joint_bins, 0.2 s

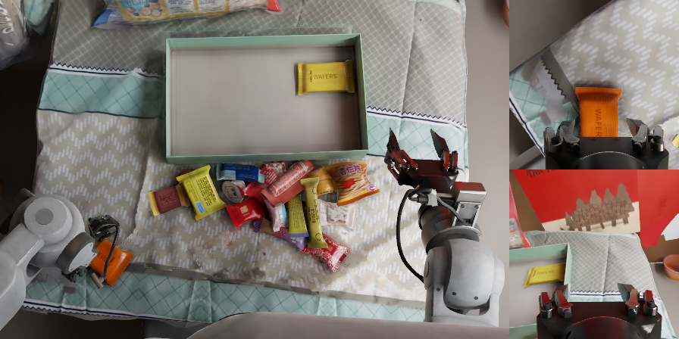R joints -88 86 38 106 7 -24 -12, 431 -233 112, 82 12 -56, 6 -99 -12, 69. L joints 79 -42 -5 -109 -123 1 -69, 208 288 11, 1 0 -100, 84 -54 1, 76. Camera 117 9 1176, 21 1 -98, 7 -100 0

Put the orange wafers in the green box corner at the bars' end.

128 128 128 128 128 128 128 201 128 128 128 127 127 128 126 219
